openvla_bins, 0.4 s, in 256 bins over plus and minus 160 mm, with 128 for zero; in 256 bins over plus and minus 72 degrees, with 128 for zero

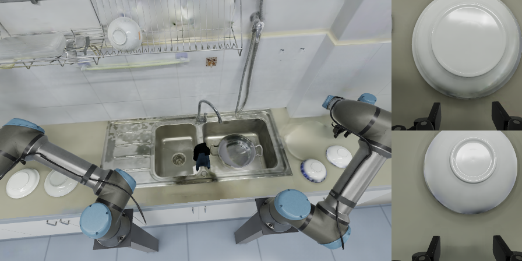R 911 36 1368, 2 67 74, -100 6 -3, 62. L -1055 200 1293, 5 67 74, -97 21 -12, 61. Camera 1266, -1 -53 -85

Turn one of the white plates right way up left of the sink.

127 127 127 128 128 128 178 124 130 131 129 126 126 177
